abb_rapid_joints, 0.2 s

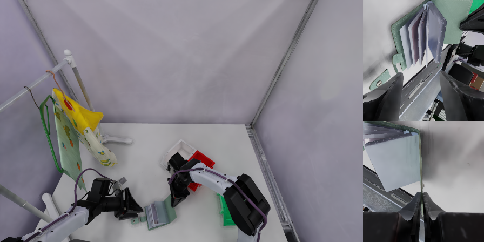R joints 40 107 71 -46 -26 24, 199 -25 65, -18 42 -89, 26 -85 -46, 3. L joints -10 68 19 -11 47 -39, 164 132 68, 21 -78 -58, 17 -56 81, 45. Camera -59 -36 893, 68 -3 -73, -1 -100 3
T_ROB_R: MoveAbsJ [39.7,106.7,71.2,-45.9,-25.5,24.0], vmax, fine, tool0;
T_ROB_R: g_MoveTo 3.1;
T_ROB_L: MoveAbsJ [-10.1,67.8,19.1,-10.8,47.0,-39.4], vmax, fine, tool0;
T_ROB_L: g_MoveTo 45.3;

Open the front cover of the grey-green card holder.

T_ROB_R: MoveAbsJ [36.8,103.9,61.5,-32.5,-37.4,24.5], vmax, fine, tool0;
T_ROB_R: g_MoveTo 0.0;
T_ROB_L: g_MoveTo 45.2;
